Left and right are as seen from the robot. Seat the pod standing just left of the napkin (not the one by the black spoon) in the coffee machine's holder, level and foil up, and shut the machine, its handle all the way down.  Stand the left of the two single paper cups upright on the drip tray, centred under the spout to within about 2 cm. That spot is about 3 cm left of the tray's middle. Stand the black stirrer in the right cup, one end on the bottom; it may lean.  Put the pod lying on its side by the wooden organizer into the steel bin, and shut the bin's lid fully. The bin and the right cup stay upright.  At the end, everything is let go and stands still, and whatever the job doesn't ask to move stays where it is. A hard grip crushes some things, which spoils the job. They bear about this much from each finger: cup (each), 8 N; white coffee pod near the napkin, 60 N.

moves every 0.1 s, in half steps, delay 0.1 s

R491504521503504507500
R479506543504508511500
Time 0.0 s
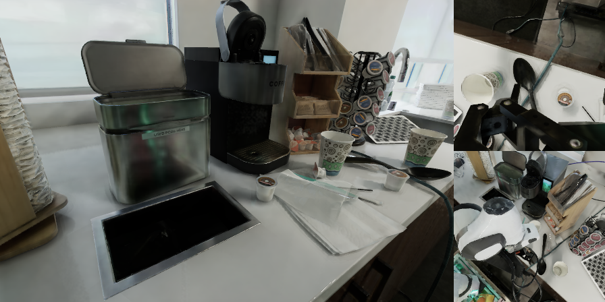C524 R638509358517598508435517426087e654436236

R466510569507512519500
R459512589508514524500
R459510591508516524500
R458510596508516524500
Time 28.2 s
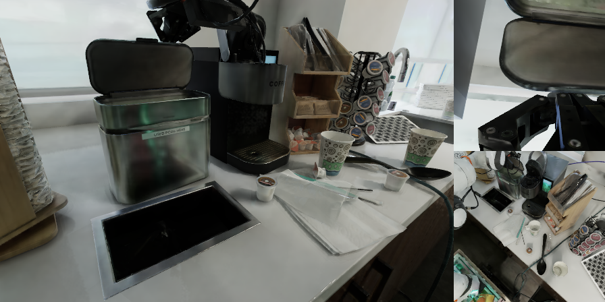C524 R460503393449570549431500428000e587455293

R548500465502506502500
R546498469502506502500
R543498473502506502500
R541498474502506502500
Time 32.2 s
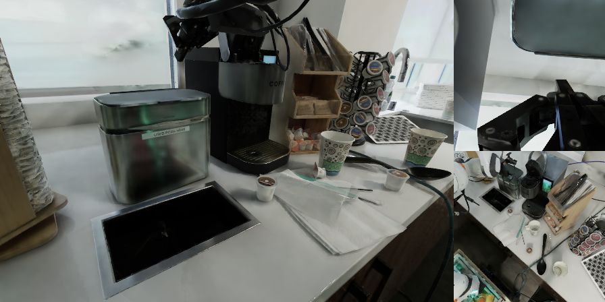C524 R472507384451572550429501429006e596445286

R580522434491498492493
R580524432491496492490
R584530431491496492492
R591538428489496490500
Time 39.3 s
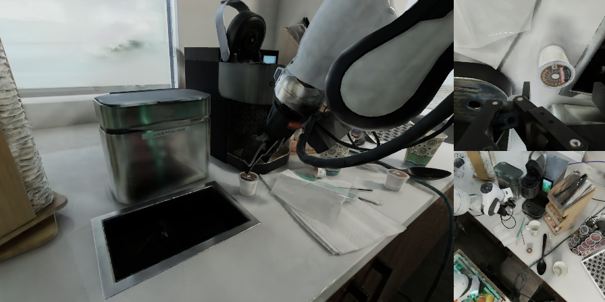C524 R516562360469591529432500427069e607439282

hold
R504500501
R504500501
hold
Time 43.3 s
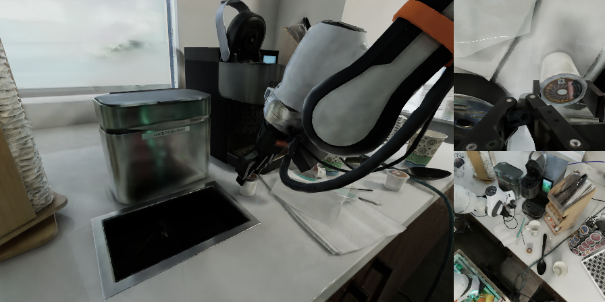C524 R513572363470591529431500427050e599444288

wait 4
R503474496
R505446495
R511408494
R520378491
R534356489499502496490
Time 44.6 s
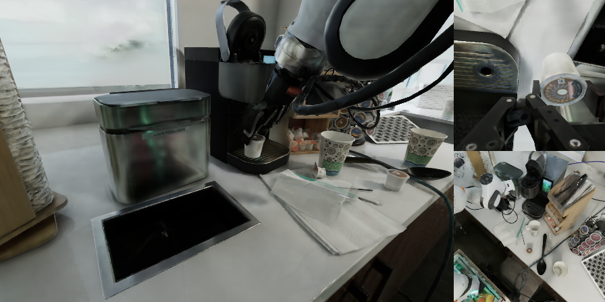C524 R515545365468590530431500428050e614436279

R560350490497510495490
R558350493497512493490
R557350499497512493490
R556350505499512494490
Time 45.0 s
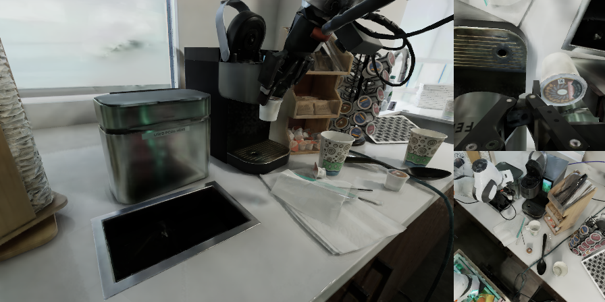C524 R521523364468590530429499429050e627432272

R557350509499514494490
R555352523499514494490
R551354535499514494490
R533388560499512494490
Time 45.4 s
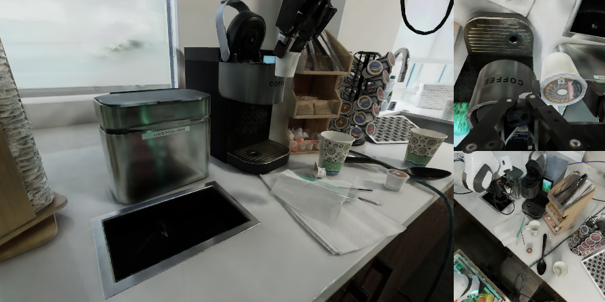C524 R527501365469590531427498431050e635431267

R517422580499510494490
R505454592499508492490
R489486602497506491490
R477502606497504493490
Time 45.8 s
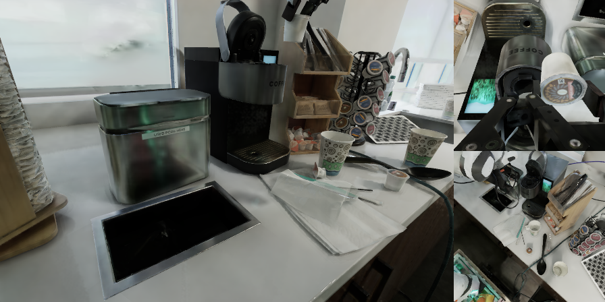C524 R530487374470589533425499434050e634431268

R471510605497504493490
R477510577497502493490
R477512567497502493490
R479510555497502495490
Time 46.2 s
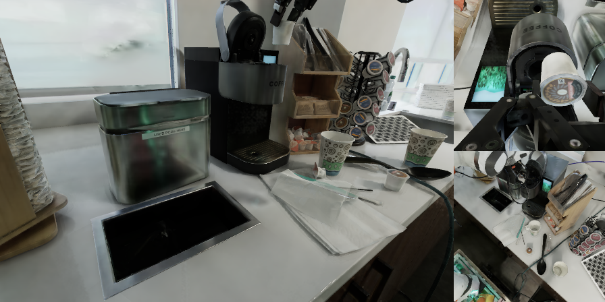C524 R527489387471590533424500435050e625433275

R480510549497502495490
R484510546497502495490
R491506533497502495490
R491506529497502495490
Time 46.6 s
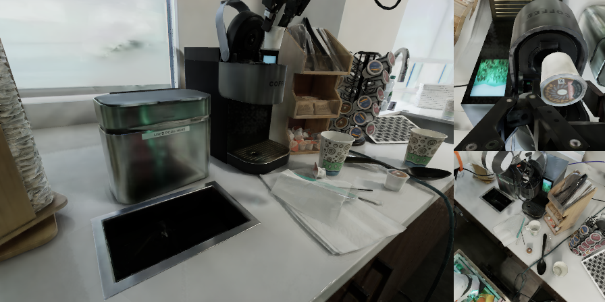C524 R524491393471590533424500435050e620434280

R492504523497502495490
R494504523497502495490
R494504521497502495490
R494506521497502495490
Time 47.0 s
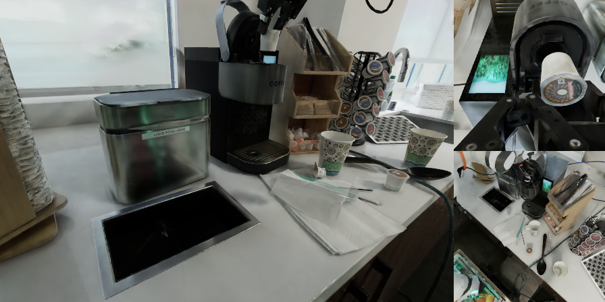C524 R522492396471590534424500435050e617436282

R494506521497502495490
R497504520497502495490
R500502514497502495490
R502500511497502495490
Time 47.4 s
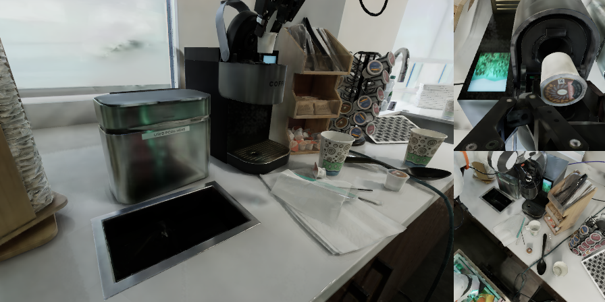C524 R521493398471590534424500435050e615437283

R503498507497502495490
R503498505495502495490
R506498503495502495490
R503498505
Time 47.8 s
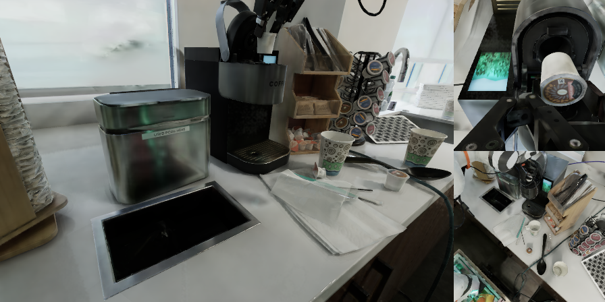C524 R521493399472590533424500435050e614437284

R501498504
hold
hold
hold
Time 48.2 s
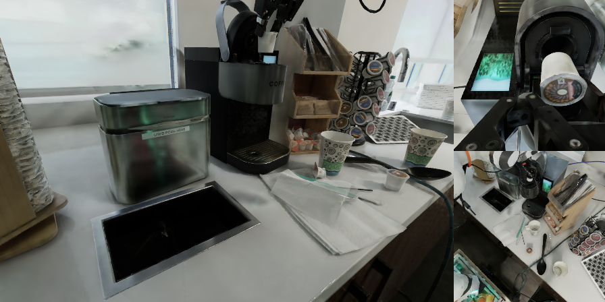C524 R521493400473591532424500435050e613438285

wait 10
R496508497
R492516497
R492522497
R492528497
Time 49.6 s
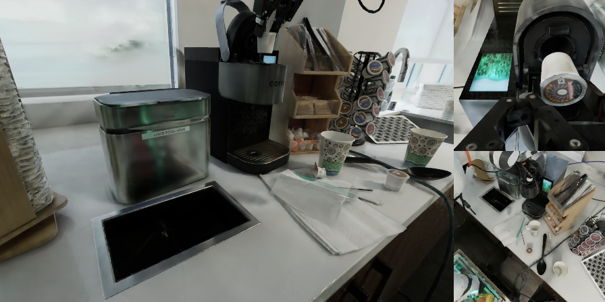C524 R521493399474591532424500435050e613438285

R494532501
R493532503
R493534507
R493534507505502505490
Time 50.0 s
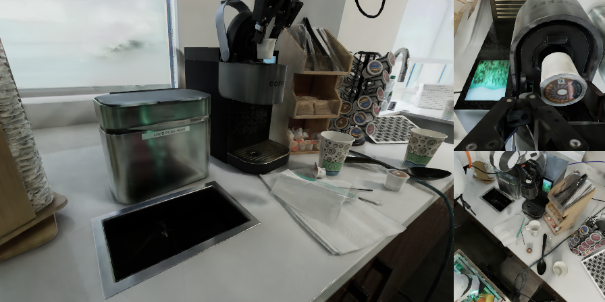C524 R521497398475592530424500435050e612438285

R492540509505502505490
R493542507503502505490
R493542505
R493532507
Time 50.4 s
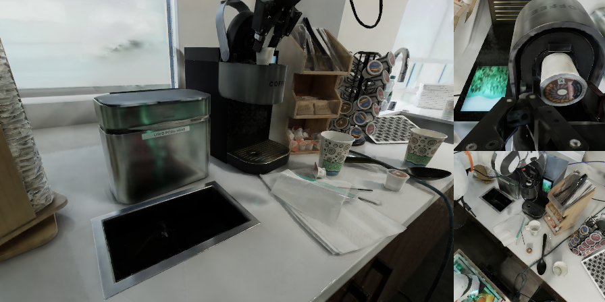C524 R521502398474592530424500435050e612438285

R493526507505500505490
R493524507505500505490
R493524507
R493524505
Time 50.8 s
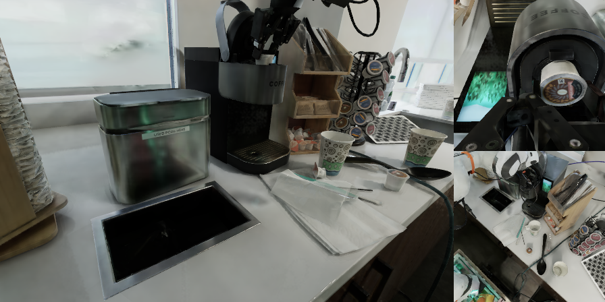C524 R521505399474592531424500435050e612438286

R493524505
R493522507
R493516507
R491510507
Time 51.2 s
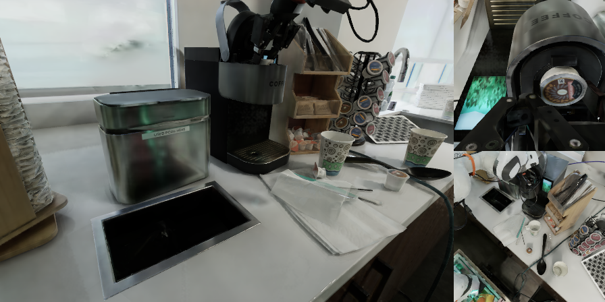C524 R521508399474592531423500436050e612438286

R493508507
R493506505
R493506503
R496504501
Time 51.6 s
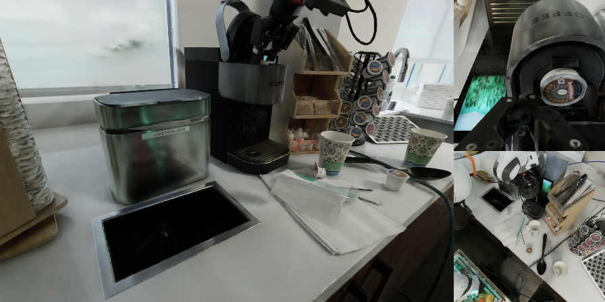C524 R521509399473591532423500436050e612438286

hold
hold
hold
hold
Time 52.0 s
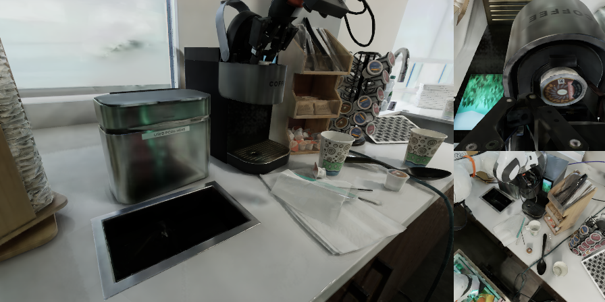C524 R520509399472590532424500435050e612438286

hold
hold
hold
R502502500500500498514
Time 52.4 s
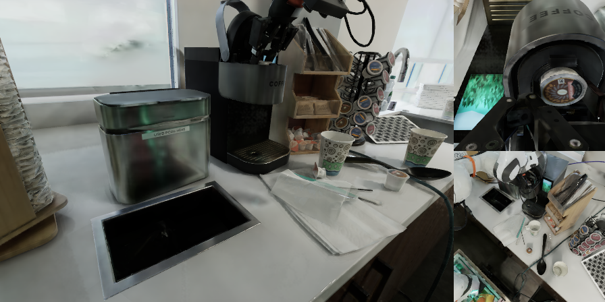C524 R520509399472590532424500435050e612438286

R502502500500500498512
R502502500500500498512
R502502500500500498507
hold
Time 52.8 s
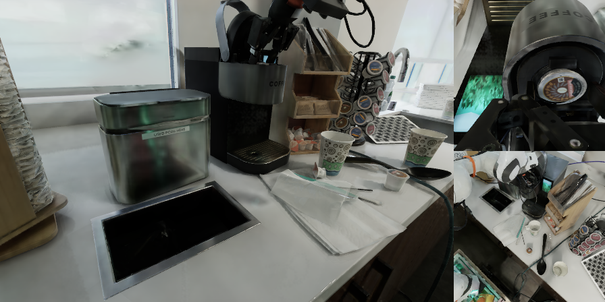C524 R520509399472591532424500435062e612438286

hold
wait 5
R509474493
R515450484
R523420473
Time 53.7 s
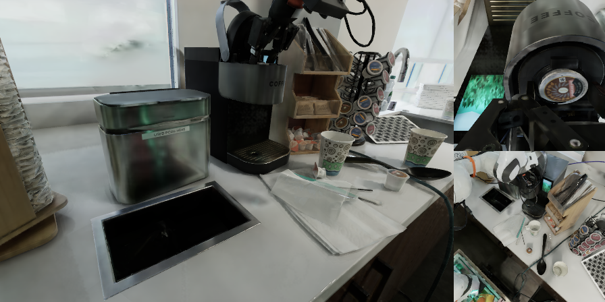C524 R520509399473590533424501435062e612438285

R530396462
R531374458501502504489
R529362458505502509489
R520354465512500516473
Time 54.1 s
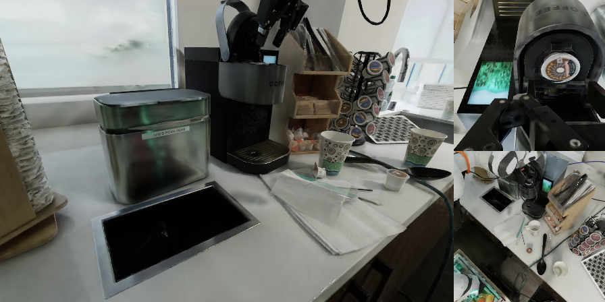C524 R523496397472590534425502434055e617436282

R513352472517500519482
R493358493520500524465
R473366516526500527475
R450402543524500524469
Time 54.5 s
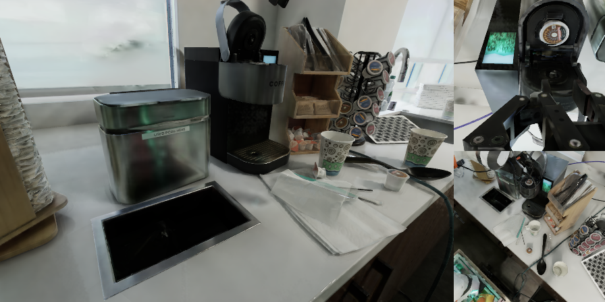C524 R525474395463583542425501433026e624433277

R436440558519500519479
R426466569515500517487
R416480579514500516500
R413486587514498516500
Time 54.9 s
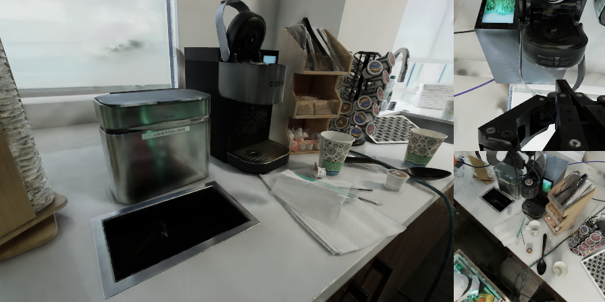C524 R519464402457575550425502434000e621434279

R416486590512498514500
R416486590512498514500
R416484590510498514500
R418484582510498514500
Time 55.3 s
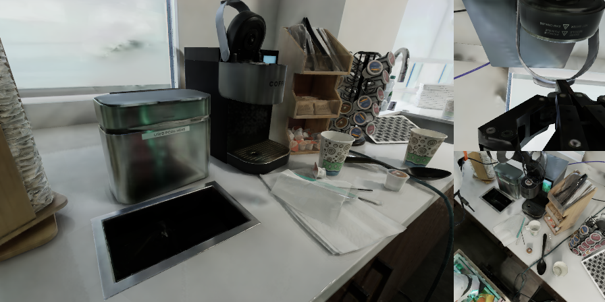C524 R509464413453570554425502434000e612438286

R415488583510498514500
R413488583510498512500
R418490578508498511500
R421502574506498511500
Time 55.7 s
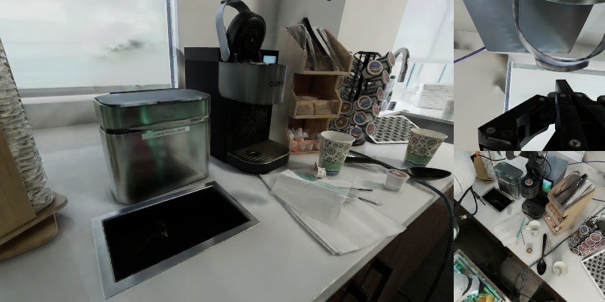C524 R500464423451566557425502434000e603446295

R426512567505498509500
R437514552503496507500
R450522534497496504500
R460524520494496501500
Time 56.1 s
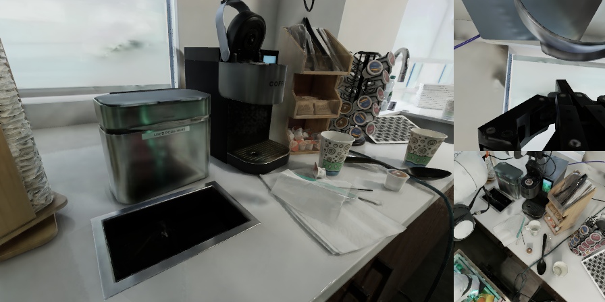C524 R493468433450563560425502434000e596456303

R470522509492496501500
R475514502492496501500
R480512497492496501500
R483510493492498501500
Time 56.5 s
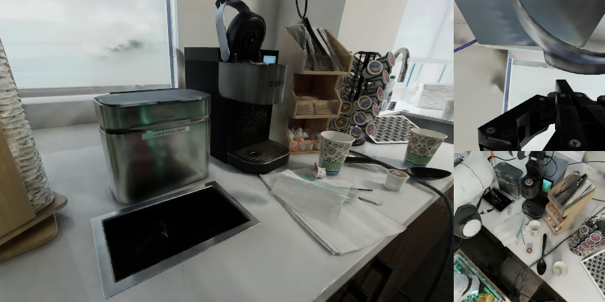C524 R491473436451565558425503434000e593462308

R484510489492498501500
R484512487492498501500
R486514488492498501500
R486510488492498501500
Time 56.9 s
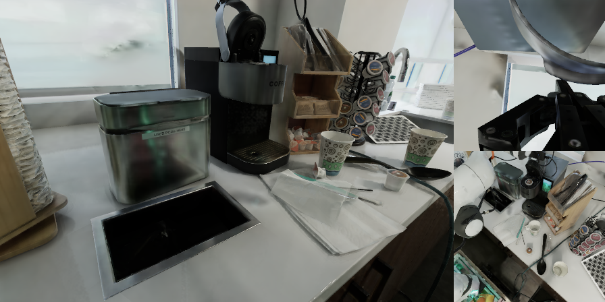C524 R490475436452567557425503434000e592463309

R487506490491498503500
R487500490493498503500
R487496490495498503500
R486494490495498505500
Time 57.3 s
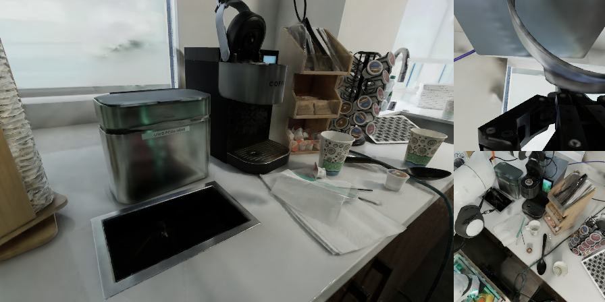C524 R491477436453568556425503434000e592464309

R486494488495498505500
R487496490495498503500
R491498494
R494500497
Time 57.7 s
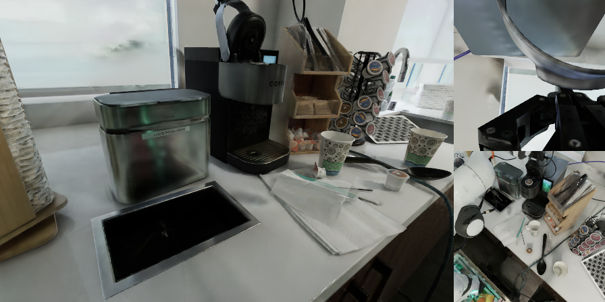C524 R489476435452568555425501433000e591464309

hold
hold
hold
hold
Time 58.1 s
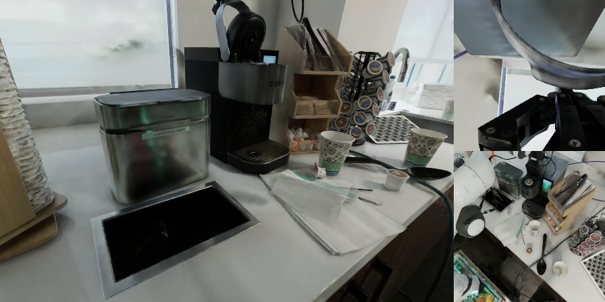C524 R488476434451569554426500433000e591465309

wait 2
R512506490496500497500
R520514479491500492500
R532516465487500490500
R542510452486500488500
R554498442488500488500
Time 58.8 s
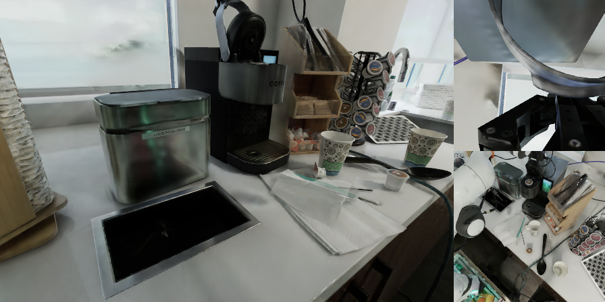C524 R490478433453571552426500433000e592464309

R562488431490500488500
R570488420492500489500
R579494412492500489500
R589504403496500489500
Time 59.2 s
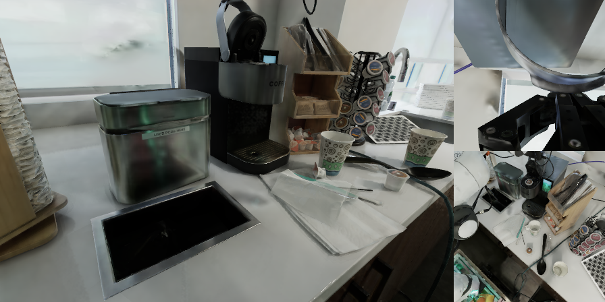C524 R495474427454574549426498433000e596456304

R595512400497500491500
R578518418499500494500
R581526416
R583532414503502496500
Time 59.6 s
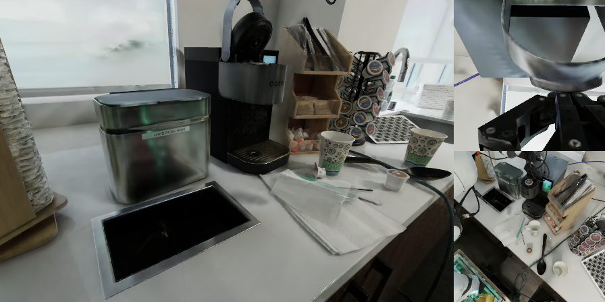C524 R503472418455576547426498433000e604445294

R571530428
R573540425504502499500
R576544419
R566540434
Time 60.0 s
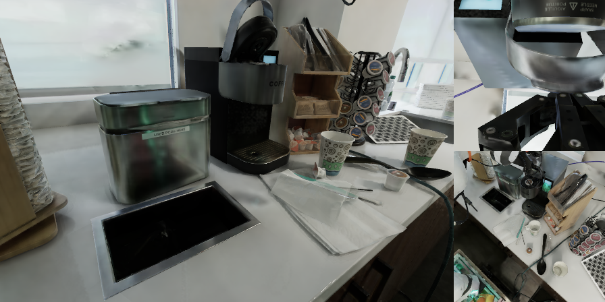C524 R510475410456576548426499432000e612439287

R567550428504502501500
R569558428
R559550439
R559560435
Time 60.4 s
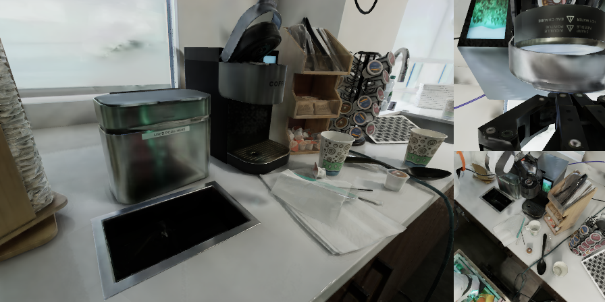C524 R517480403455576548426499432000e620435280

R559564435
R548552445
R543552446
R538548452
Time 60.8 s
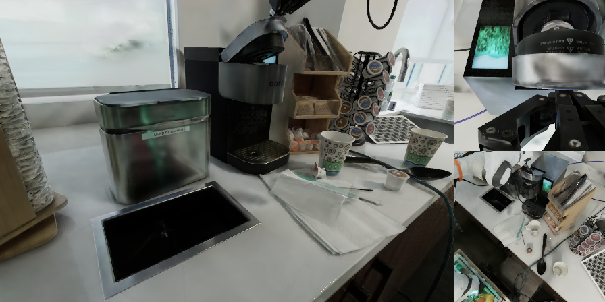C524 R523488397456576548426500433000e625433276

R533544457
R531542460
R526536464
R524532465
